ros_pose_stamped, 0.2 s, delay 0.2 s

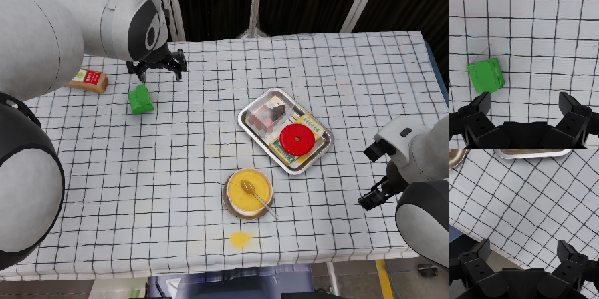R 302 -329 172, -1 -1 -100, 57 -82 0, 85. L 636 164 130, 0 3 -100, 5 -100 -3, 85. Camera 158 4 779, 38 -1 -93, -3 -100 0
right_pose: {position: {x: 0.3019, y: -0.3287, z: 0.1724}, orientation: {x: 0.954, y: 0.300, z: -0.004, w: 0.002}}
right_gripper: {position: 0.0849}
left_pose: {position: {x: 0.6356, y: 0.1637, z: 0.1304}, orientation: {x: -1.000, y: -0.023, z: 0.000, w: 0.013}}
left_gripper: {position: 0.0846}

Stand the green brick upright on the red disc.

right_pose: {position: {x: 0.3027, y: -0.3274, z: 0.1752}, orientation: {x: 0.953, y: 0.302, z: -0.003, w: 0.001}}
right_gripper: {position: 0.0850}
left_pose: {position: {x: 0.6342, y: 0.2087, z: 0.1276}, orientation: {x: -0.995, y: -0.100, z: 0.003, w: 0.000}}
left_gripper: {position: 0.0850}
